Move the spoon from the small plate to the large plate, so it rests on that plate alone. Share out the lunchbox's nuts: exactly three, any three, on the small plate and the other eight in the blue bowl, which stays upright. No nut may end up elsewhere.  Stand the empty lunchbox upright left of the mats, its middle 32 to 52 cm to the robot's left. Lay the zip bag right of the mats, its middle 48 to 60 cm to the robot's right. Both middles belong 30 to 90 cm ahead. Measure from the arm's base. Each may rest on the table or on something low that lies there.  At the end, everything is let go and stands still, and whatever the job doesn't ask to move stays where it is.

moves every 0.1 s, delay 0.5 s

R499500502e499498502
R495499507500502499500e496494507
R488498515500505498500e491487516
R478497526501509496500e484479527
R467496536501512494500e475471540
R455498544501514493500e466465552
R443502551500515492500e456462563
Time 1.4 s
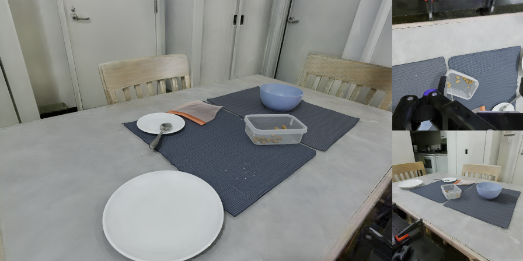C528 R598478360485598490419482444088e663418261

R432508556500516491500e446462572
R420516558501517491500e436466579
R409525558501518491500e426473582
R400536555501518492500e418482583
R392546550501518493500e411493582
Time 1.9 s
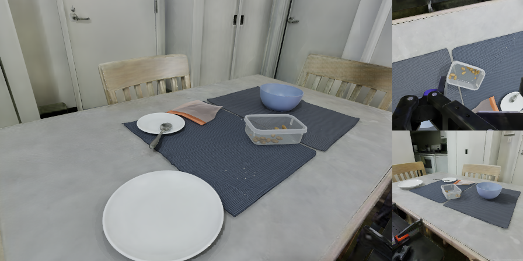C528 R590478369488599494412487454088e657412269

R387557542502518494500e407505579
R383567532501518496500e405516574
R415550522500513497500e431516553
R418556516500513498500e432524548
R416561510501514499500e431531543
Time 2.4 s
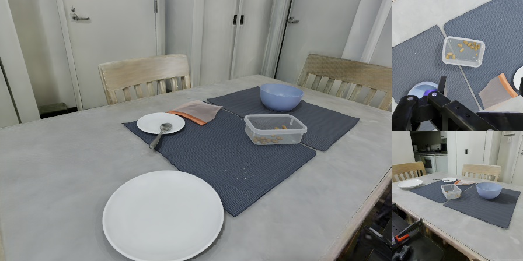C528 R560486387496600499404496473088e636403293

R408572501501515500500e426540540
R406583492500514500500e424548537
R411589485499514500500e426553533
R420586482499513501500e433554527
R433577482499512501500e444552521
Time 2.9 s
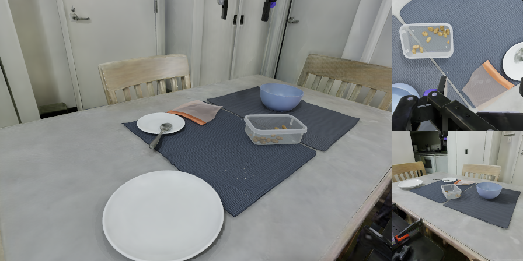C528 R525509394501600501400502490088e608407315

R446563484499511501500e455546515
R459547488499509501500e467537510
R471530494499507501500e478526507
R482515499500505501500e488515504
R489505501500503501500
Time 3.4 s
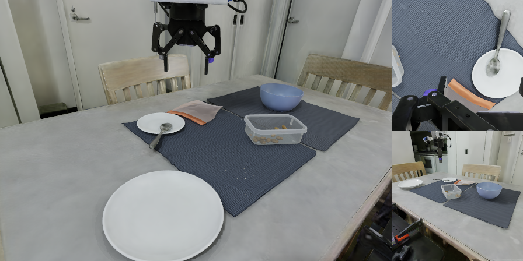C528 R495539387502600501400501506088e584421326

R493500501
R495499500
R496500500
R497501499
R498501499
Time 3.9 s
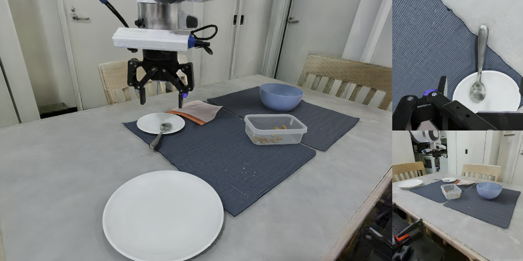C528 R483555383501600500401501514088e573432330

R498502499
hold
hold
hold
hold
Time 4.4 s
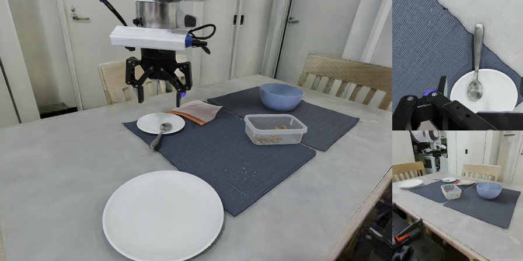C528 R482555383500600500401500514088e573433330

hold
hold
R501508500499500500460
R501517500499500500460
R500528500500499500460
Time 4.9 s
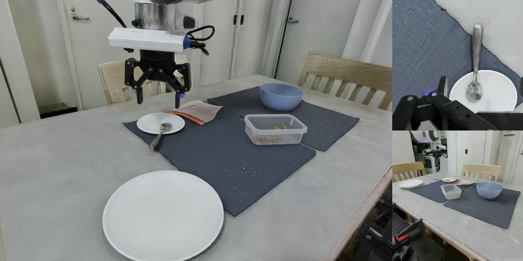C528 R481555383500600500401500515088e573434330

R498535501500499501460
R497529502500499501465
R497526502500499501474
R496521503500499501483
R496516503501499502492
R496515503
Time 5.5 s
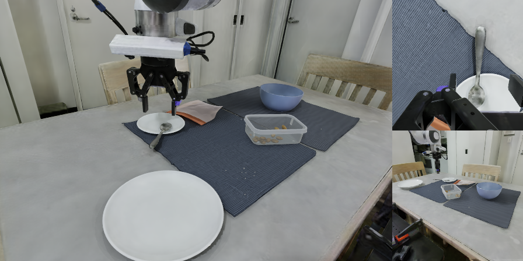C528 R482559383501600499401501515062e571435331

R497513503
R498512502
R498508502
R498507502
R498508503
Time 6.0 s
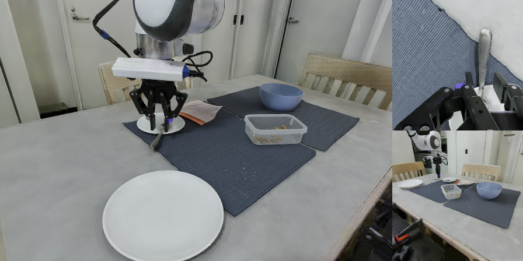C528 R482569383501600499401502515032e569440332

R498509503
R498510502
R498507502500499501469
R498504502500499501469
R498502503500499501471
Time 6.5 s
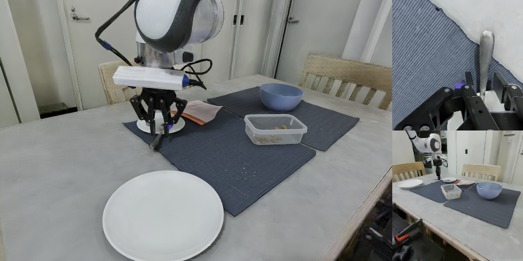C528 R482573383501600499401501515032e567442333

R498500502500499501481
R499500502500499501489
R499500502500499501490
R500500502500499501490
hold
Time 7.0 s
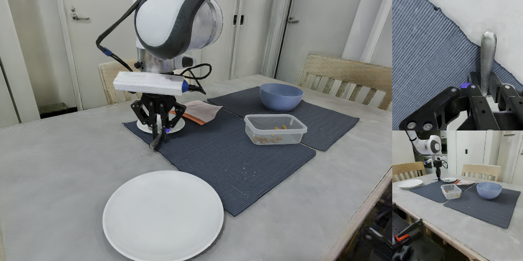C528 R481575383501600499401501515015e567444333

hold
hold
hold
hold
hold
hold
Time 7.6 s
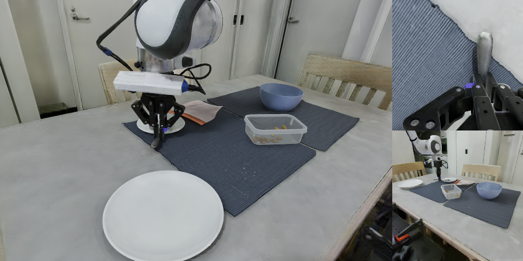C528 R481575383500600500401500515011e567444334

hold
R501489498
R501477497
R503466488
R506458479
R512464465
R518472453
R522483446500501496490
R523489444500502497490
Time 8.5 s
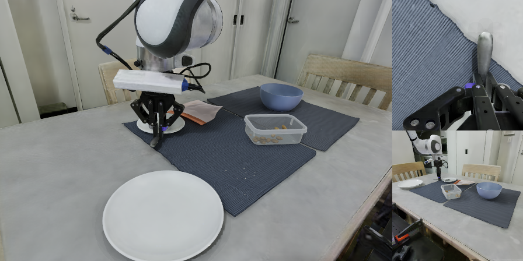C528 R480574383499600500401499514010e567443333

R522492446501502498490
R521493449502503498490
R521492451502503499490
R520491451502503499490
R520490452502502499490
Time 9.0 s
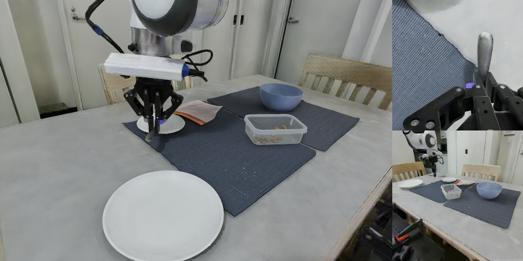C528 R480565372499600499401499512010e570435328

R520490452502502499490
R519490453502502499490
R519491453503502499490
R519491454503502499490
R519491454503502500490
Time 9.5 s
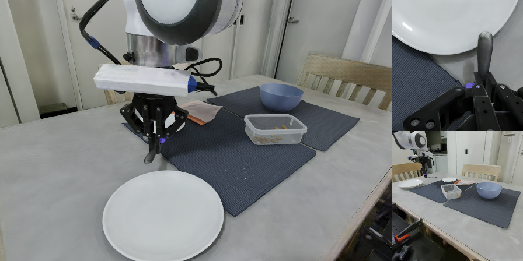C528 R484566352499600498401500512010e572429321

R518491455503502500490
R518492456503502500490
R517501461503502499490
R516511466504502499490
R513517479504502500490
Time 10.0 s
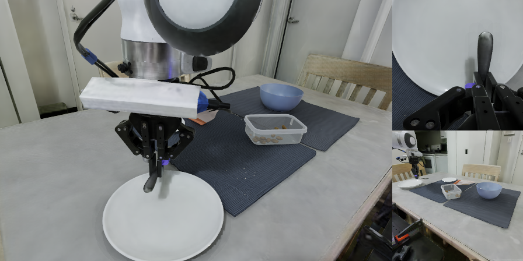C528 R487566334500600497401500512010e574424314

R509521491503501500490
R506519500503501500490
R503517505503501500490
R502511505503501500490
R501505506503501500490
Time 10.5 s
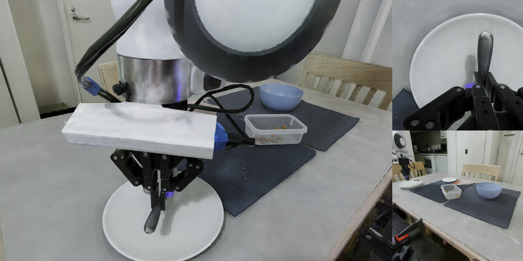C528 R492568316500600497401500513010e575422308

R500501506503501500520
R500499506503501500520
R500499506503501499520
R501499506503501499511
R500487505503501499500
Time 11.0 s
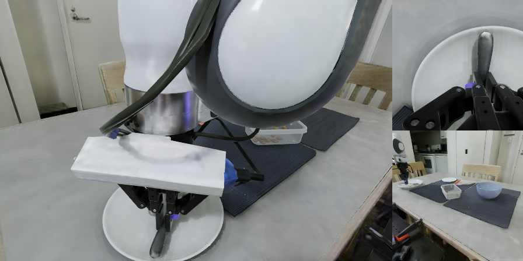C528 R493574314500600497401500513010e573424308

R500475503
R501455501
R503437499
R506434498
R508438496
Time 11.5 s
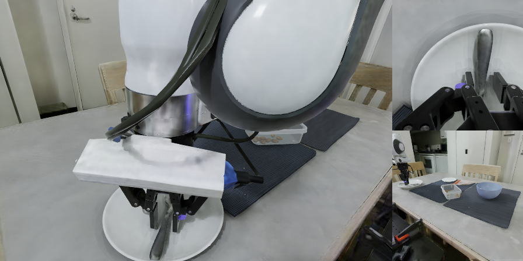C528 R493574315500600498401500513031e573424308

R510458494
R512478493
R512492492
R512499492498501498500
R510500492
